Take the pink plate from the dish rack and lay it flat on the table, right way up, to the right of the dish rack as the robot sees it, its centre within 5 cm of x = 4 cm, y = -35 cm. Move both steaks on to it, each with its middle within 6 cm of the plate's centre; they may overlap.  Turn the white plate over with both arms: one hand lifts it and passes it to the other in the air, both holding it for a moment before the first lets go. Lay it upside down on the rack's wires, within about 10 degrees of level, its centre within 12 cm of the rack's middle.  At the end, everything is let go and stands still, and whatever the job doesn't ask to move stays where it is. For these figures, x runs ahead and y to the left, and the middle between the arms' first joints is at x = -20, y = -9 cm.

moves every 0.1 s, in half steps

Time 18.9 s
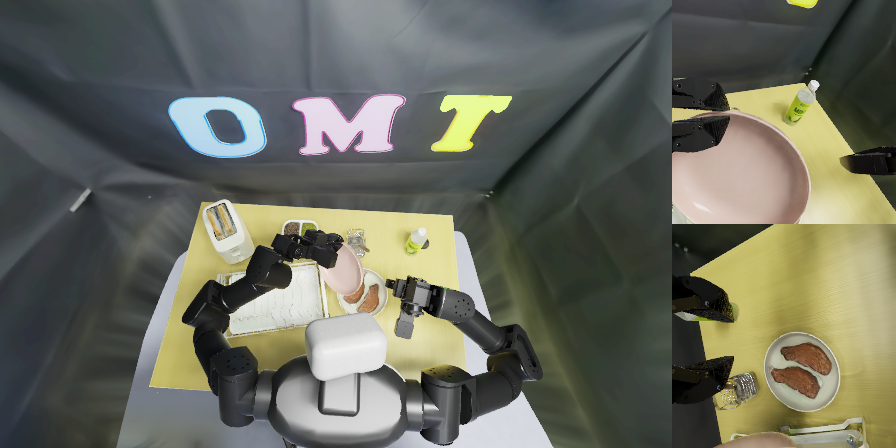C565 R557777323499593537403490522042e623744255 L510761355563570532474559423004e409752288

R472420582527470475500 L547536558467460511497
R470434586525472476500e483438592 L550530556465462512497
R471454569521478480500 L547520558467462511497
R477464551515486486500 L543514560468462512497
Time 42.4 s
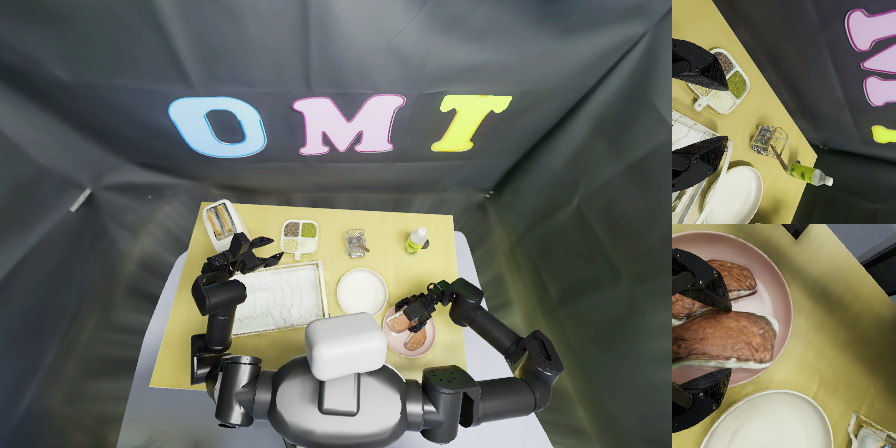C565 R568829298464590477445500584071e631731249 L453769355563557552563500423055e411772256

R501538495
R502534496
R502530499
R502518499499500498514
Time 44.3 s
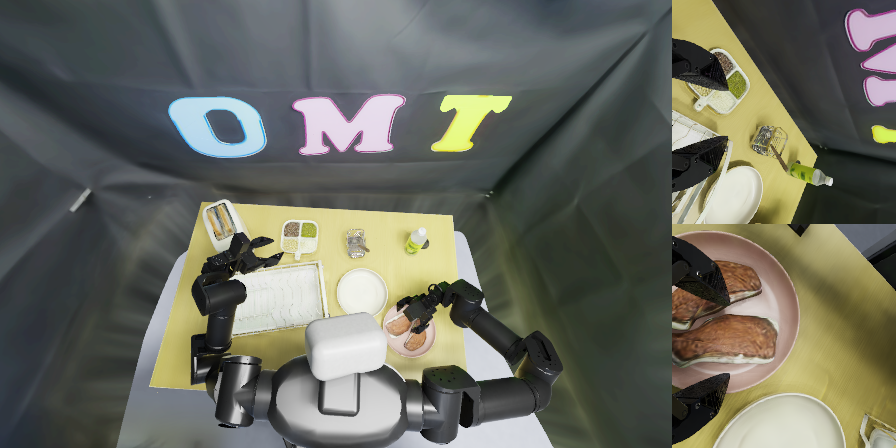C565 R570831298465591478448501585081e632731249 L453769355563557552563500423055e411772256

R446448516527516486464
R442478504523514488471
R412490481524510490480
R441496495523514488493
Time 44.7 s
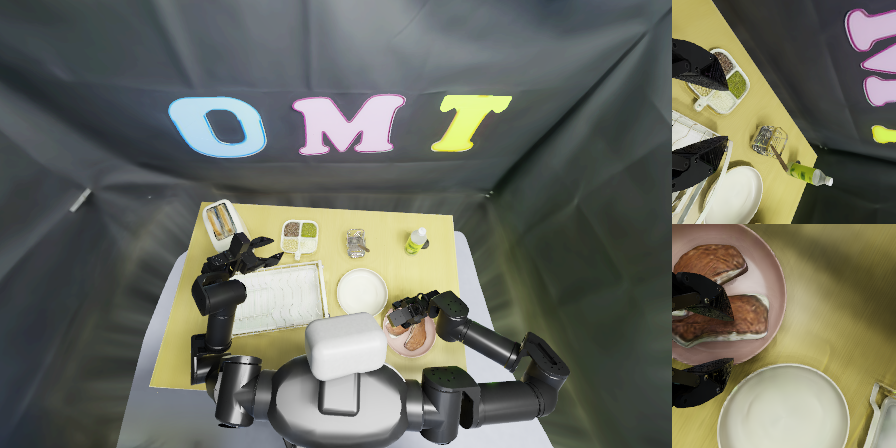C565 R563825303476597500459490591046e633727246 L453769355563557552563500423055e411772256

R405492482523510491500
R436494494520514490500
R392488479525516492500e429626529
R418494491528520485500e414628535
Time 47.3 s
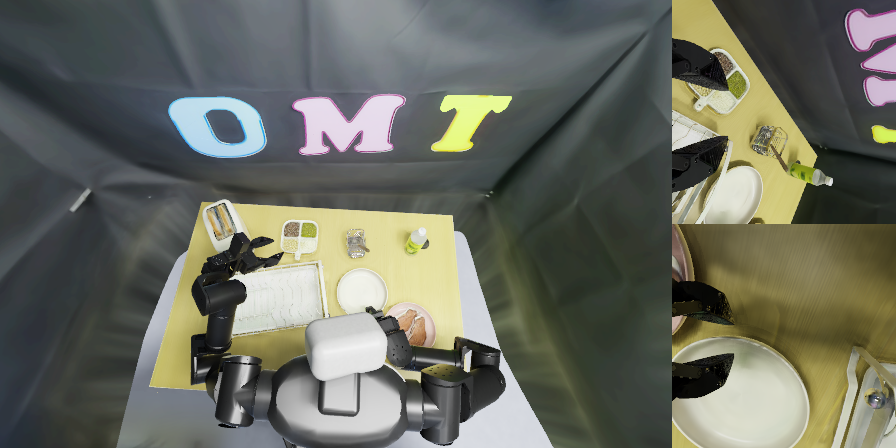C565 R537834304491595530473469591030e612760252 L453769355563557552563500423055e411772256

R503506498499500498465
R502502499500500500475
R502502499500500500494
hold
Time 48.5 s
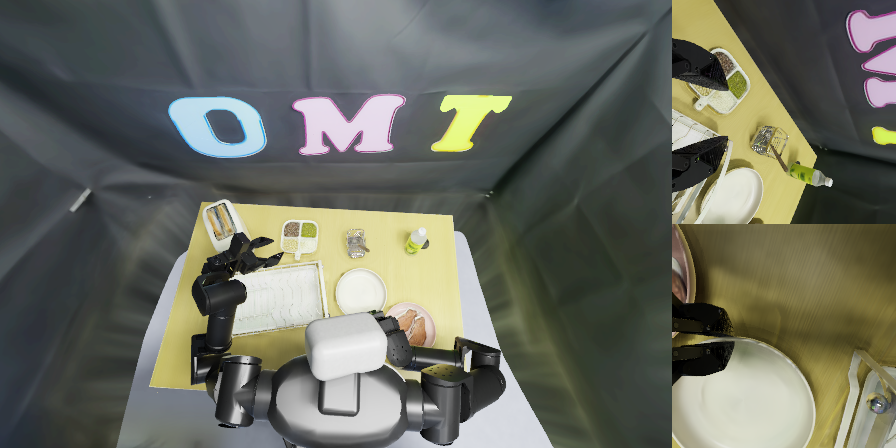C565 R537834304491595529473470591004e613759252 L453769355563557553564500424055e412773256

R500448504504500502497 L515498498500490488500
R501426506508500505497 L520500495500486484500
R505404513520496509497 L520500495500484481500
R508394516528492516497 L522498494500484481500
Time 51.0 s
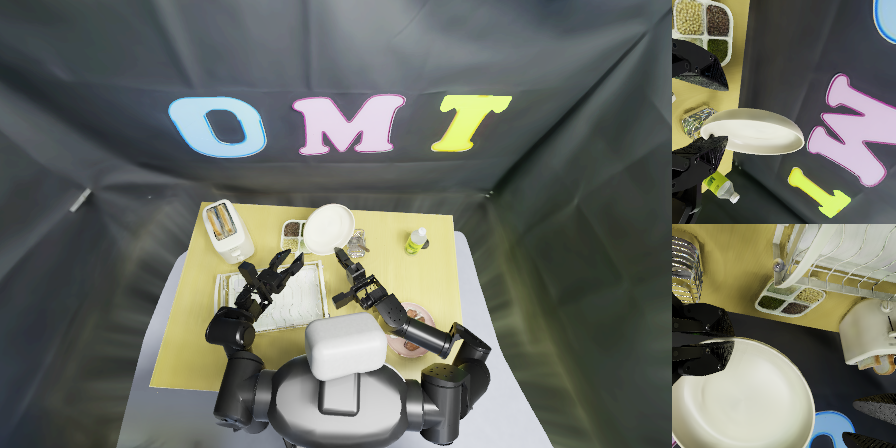C565 R502794363448530580490405529004e603764259 L469769351551525582582457462055e443782227

hold
hold
hold
L505502509
L510504517
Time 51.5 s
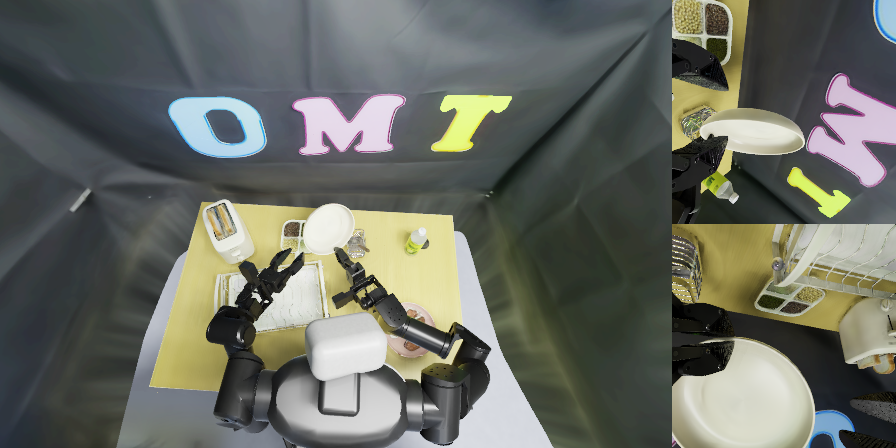C565 R502793363448529580491405529004e603764259 L470769352551525582582457462055e442782228

L520510533503500501500e473500514
L528514544e463500520
L534524545
L535518547
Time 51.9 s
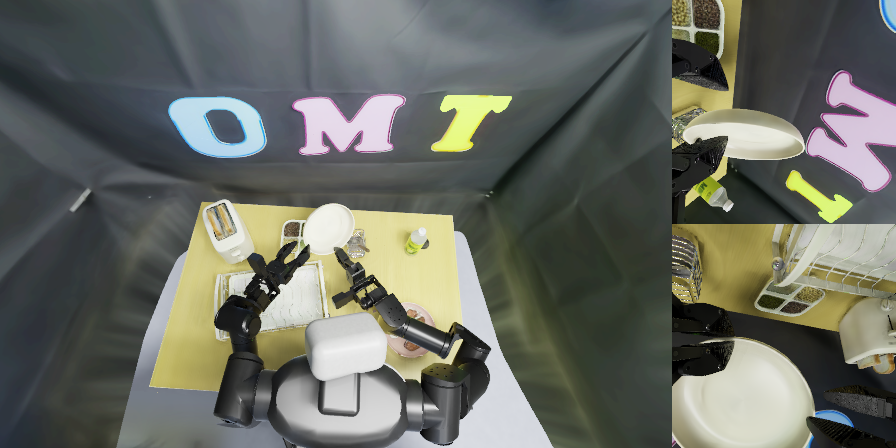C565 R502793363448529580491405529004e603764259 L475772361551524583582458462055e438782233

L531514544500502500492
L529512541500502500492e472498535
L522510533500500500487e461496528
L517514525499502503491
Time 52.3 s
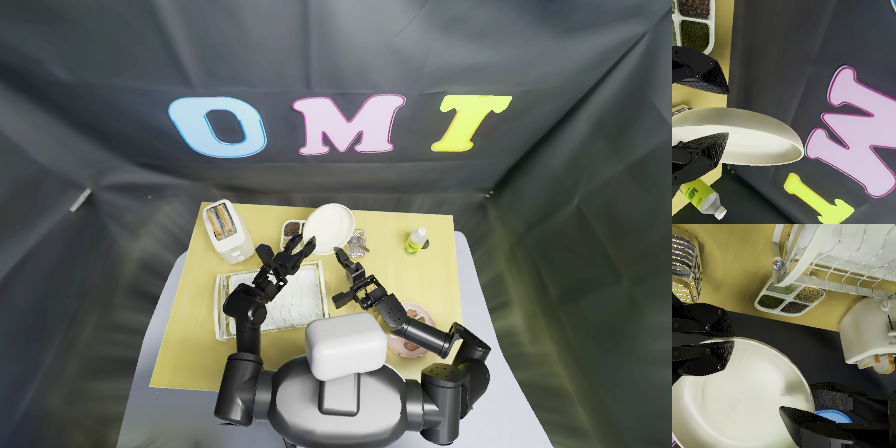C565 R502793363448529580491405529004e603764259 L480774369551524583582457462045e435782239

L512508512499502503460
L503502505500500500460
L498500501500500500467
L497502499500500500484
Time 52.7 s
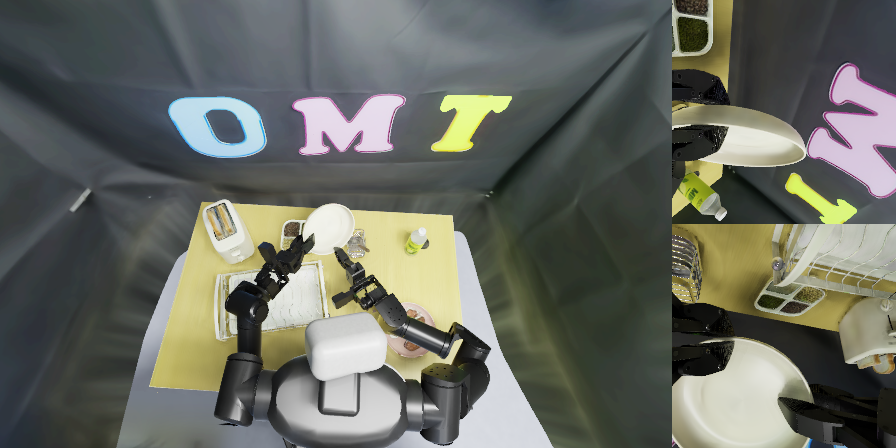C565 R502793363448529580491405529003e603764259 L481774370551524582582458461017e435782241

L499502498500500500484
L499502498500500500484
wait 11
R503500501500500500517
R503500501500500500517
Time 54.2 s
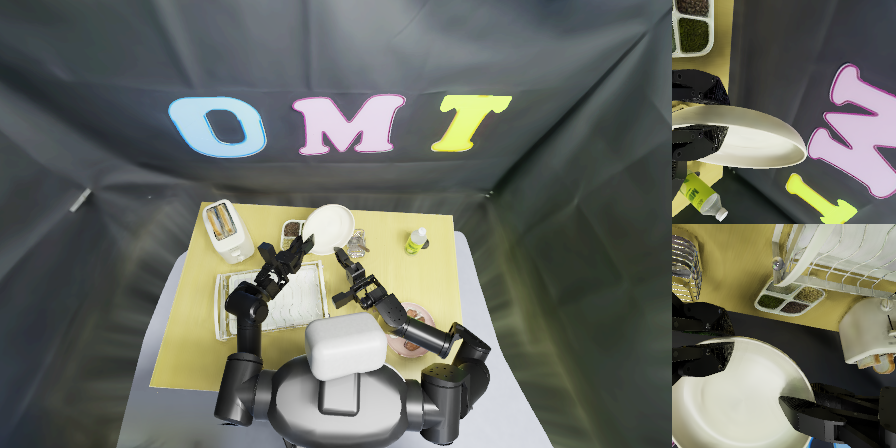C565 R502793363448529580491405529009e603764259 L481775370551524582582458461016e435782240

R500500500500500500514
R498502497499498498505 L499496503
R498502497 L499496503
R498502497 L499496503
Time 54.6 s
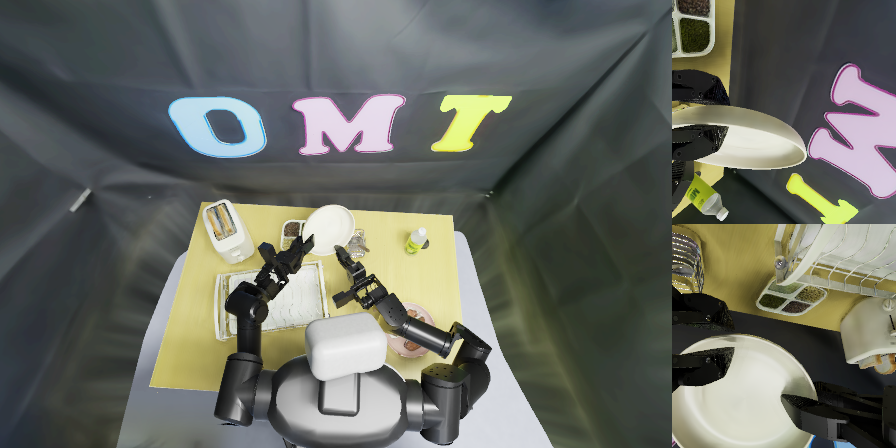C565 R502793363448529580490405529019e603764259 L481775370551524582582458461016e435782240

R496502498 L499496503
hold
R501500497500500500521
R501500495500500500521
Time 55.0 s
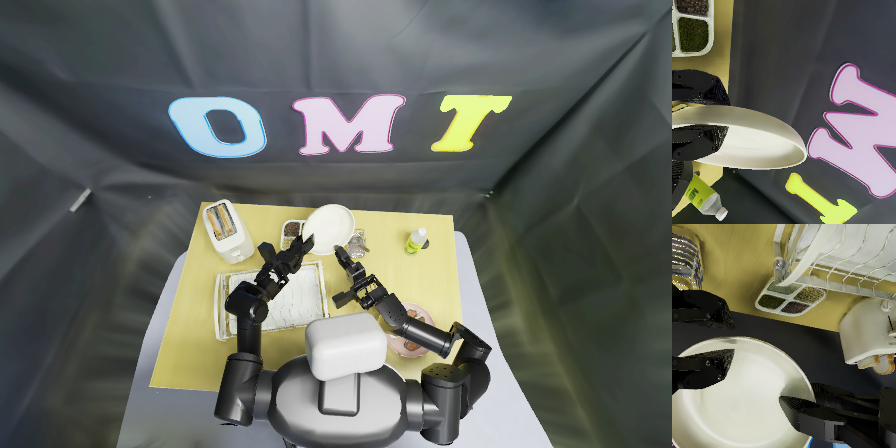C565 R502793363448529580490405529029e604764259 L481775370552524582582458461016e434782240

R508496486500500500519 Le468494501
R515494479500500500508 Le458492500
R534488459500500500508 L501508497
R550482444500502500506 L505504497
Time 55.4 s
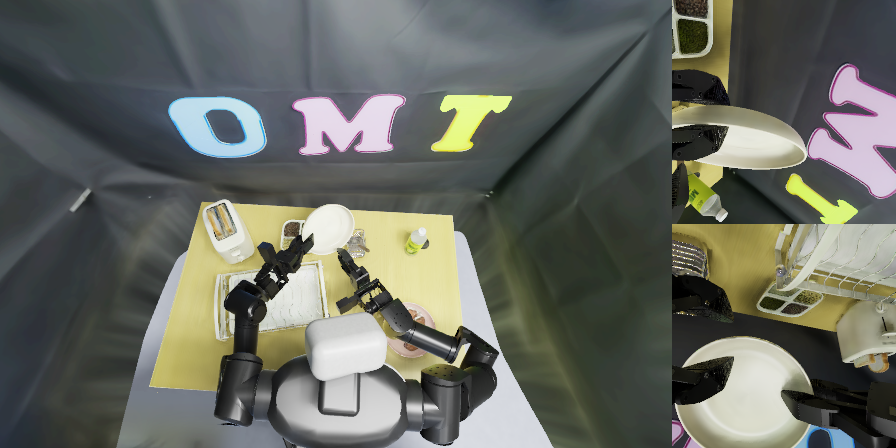C565 R507791357448529580490405528044e610760255 L481775370551524582582458461016e429781240

R585484444500502500507 L498500492503500510490
R611486452 L487498487508498521490e438482490
R633492462 L476496475514498538490e418474479
R632492460 L471500464517498553490
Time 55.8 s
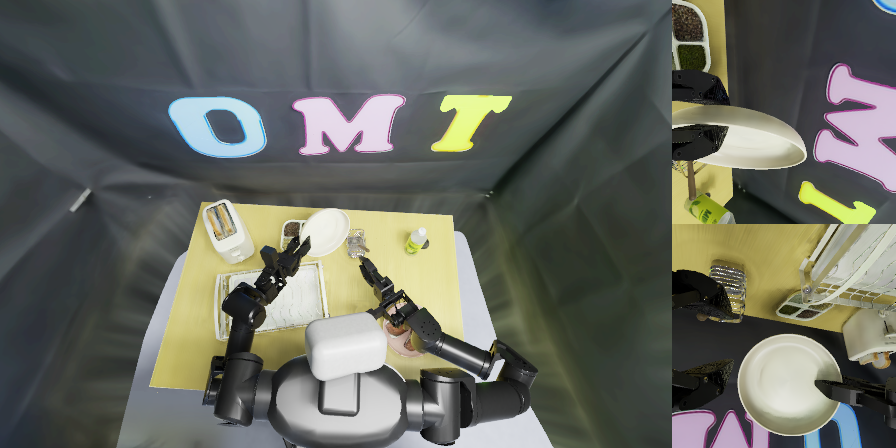C565 R529788347448528580491404528049e626744243 L476775367544528585590479461016e420778238

R635492461e568370443 L471498459521498558490
R636492463e553358457 L473498455522500557490
R634494464 L473498455521502558490
R637498464 L474502453519502559490
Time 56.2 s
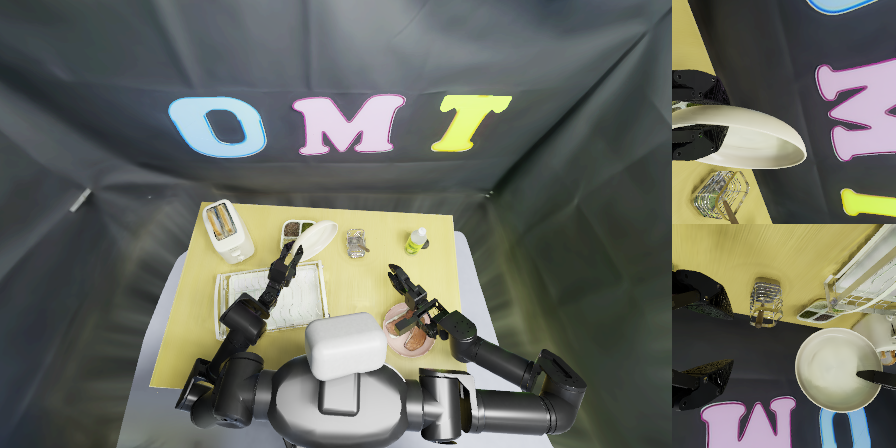C565 R552785340447528580492404528049e636719236 L469774361530530590591519463016e407771233

R639500463 L470500450521500558490
R642500464 L469504444519500556490e429436482
R639500463 L465506437518502557490
R637500464 L461506435518502557490
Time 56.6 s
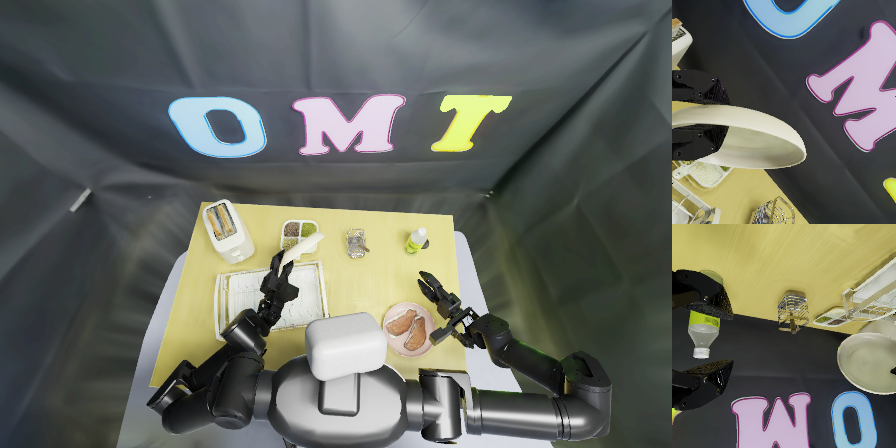C565 R581783332447528580492404528049e636694235 L457772350514523596572565474016e391757230

R606502474e490452511 L456508431518502557490
R576504483e494470513 L453510426516502558490
R532504490 L448512421516500558490
R514504496 L445512419515500556490
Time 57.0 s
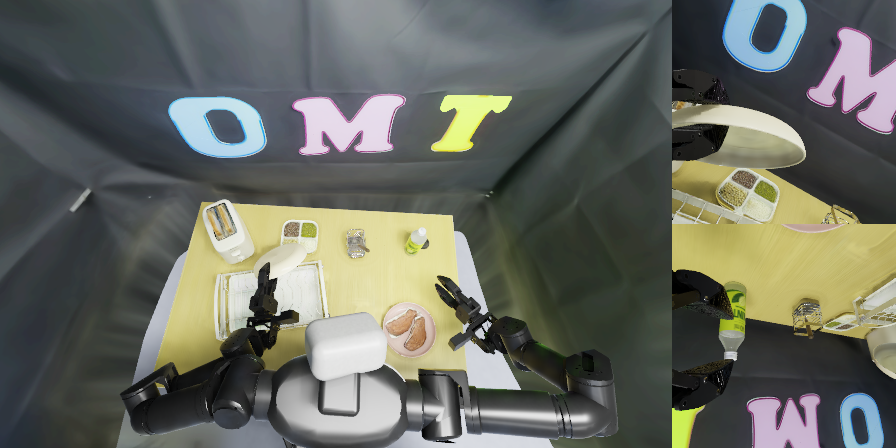C565 R593783329448529580491405528049e635689236 L444770337502511599538592489016e380739229

L436516408513502553490
L427512401511502549490
L423522406510502543490e482410466
L426530411508502537490e498434445
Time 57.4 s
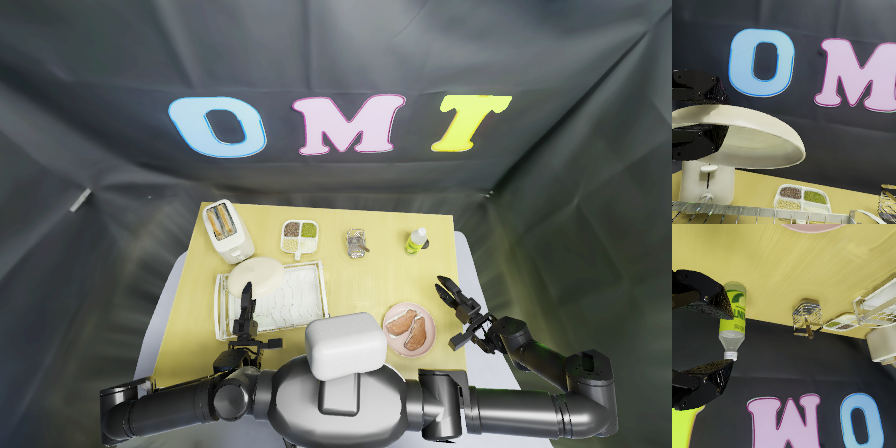C565 R594783329448529580491405528049e635688236 L431770322500500600509600500016e375723227

L451554441501500521490
L488562477496502505490
L510534497
L509512499
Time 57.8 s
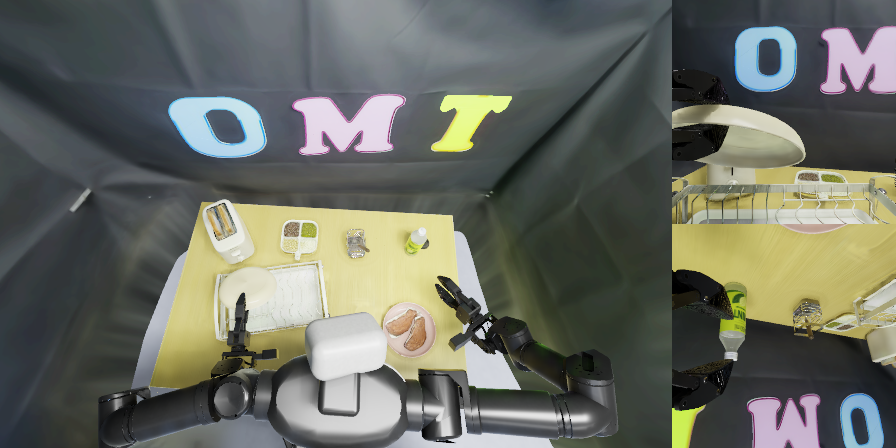C565 R594783329448529580490405528049e635688236 L424779315499500600499600500016e375722223

L508504498
L508504498
L508504498
L508504498
L504502500
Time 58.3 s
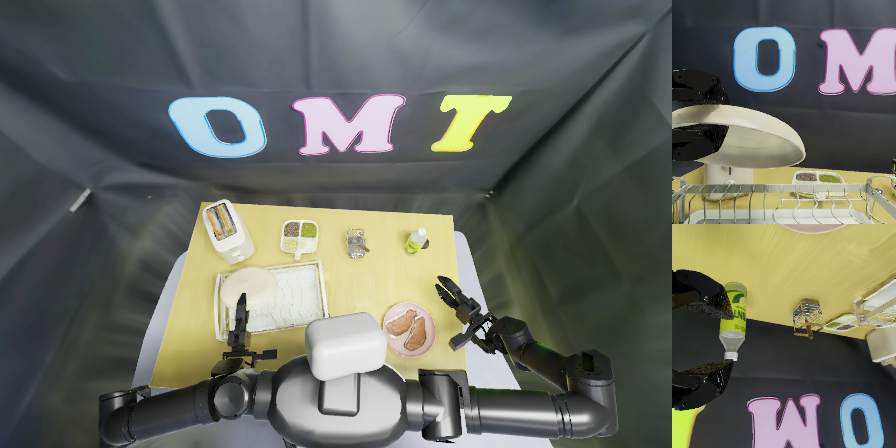C565 R594783329448529580490405528049e635688236 L424779315500500600500600500016e375722223

hold
hold
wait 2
L500508500
L500514500
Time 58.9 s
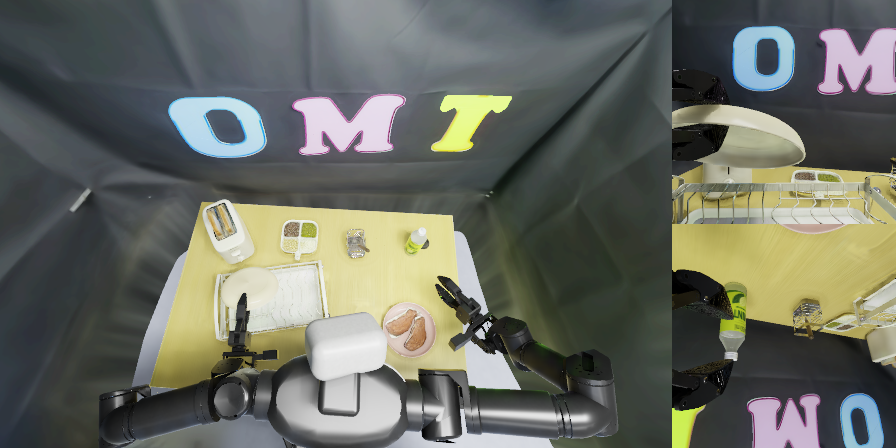C565 R594783329448529580490405528049e635688236 L425779315500500600500600500016e375722224

L500526500
L500536500
L499542498497500499490
L500542496496500500490
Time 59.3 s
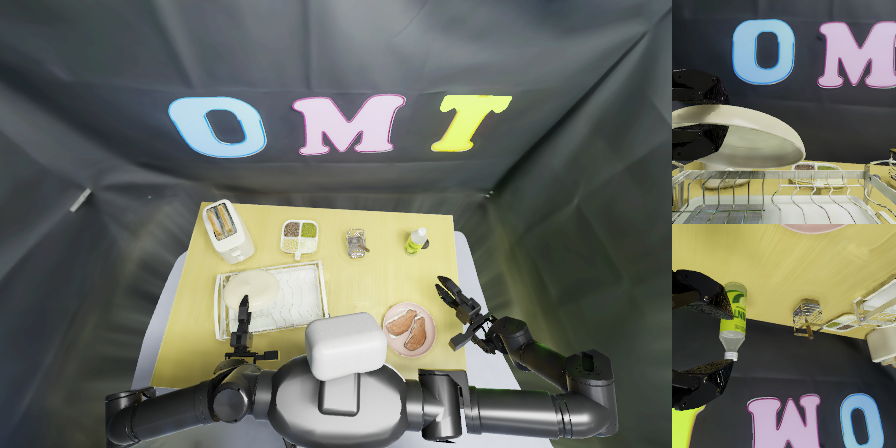C565 R594783329448529580490405528049e635688236 L425787315500501600500600499016e376726223

L500542493484498500514
L500544488474498499509
L501548486469500500523
L501538490472502500518
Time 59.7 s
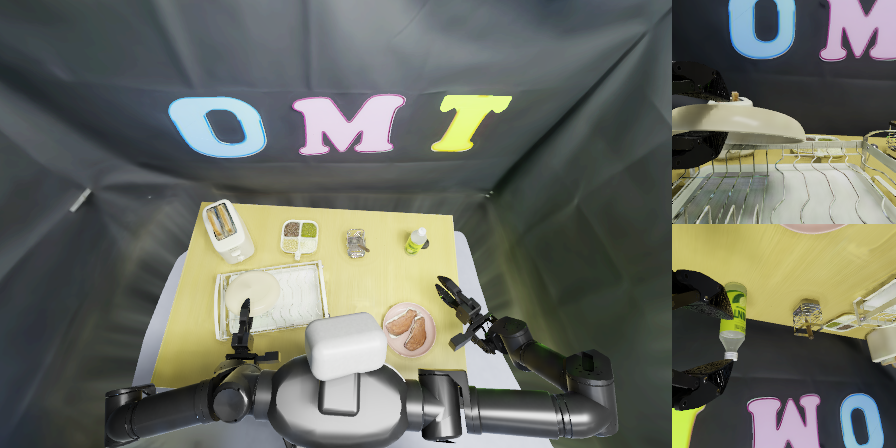C565 R594783329448529580490405528049e635688236 L424795313500516599500599484028e376726225

L501540495469500500527
L503538498468500501519
L503536501468500501522
L504534502468502498514e493478520
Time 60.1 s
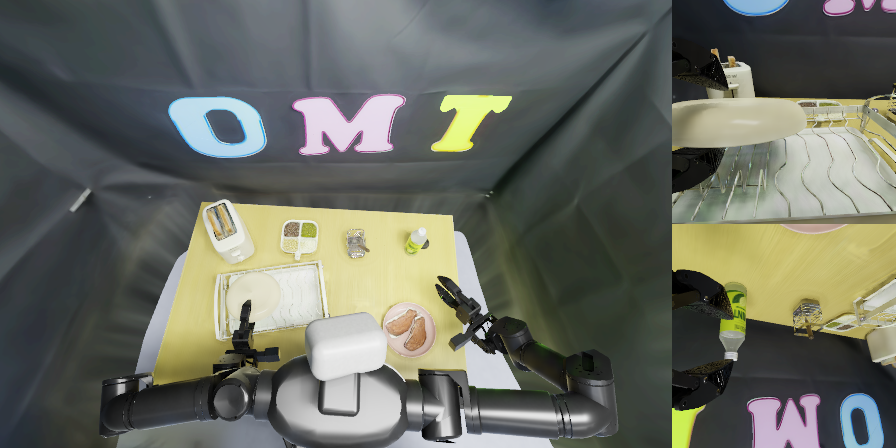C565 R594783329448529580490405528049e635688236 L424805311500542591500591458059e374721231

L504526502468502498519e494476510
L500518500468500501513
L499508498468500501518
L501504497469500500512
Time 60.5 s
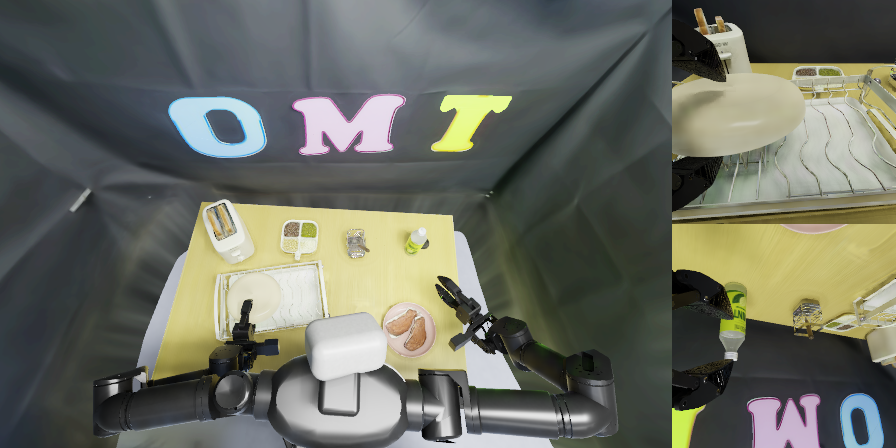C565 R594783329448529580490405528049e635688236 L425810310500563577500577437078e373716232

L499498482484500500510
L500494469496500500505
L499504452
L499504452
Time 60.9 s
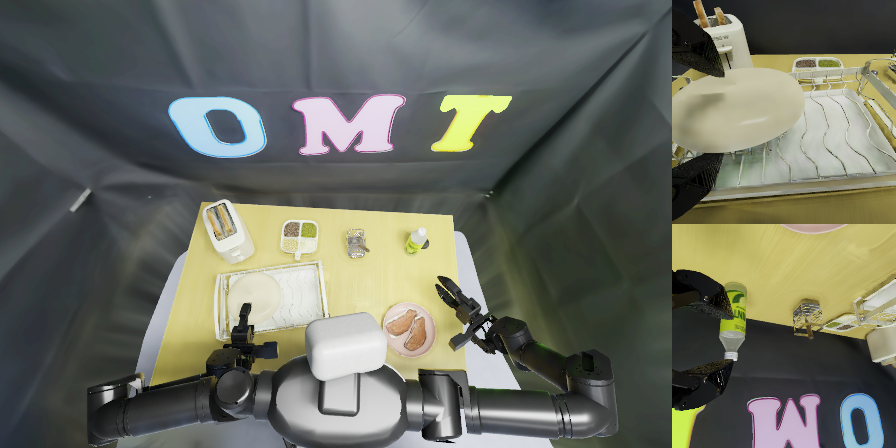C565 R594783329448529580490405528049e635688236 L425809305500566575500575434085e373713228

L498506450
L499506452e506488466
L500504469e506494475
L499508482
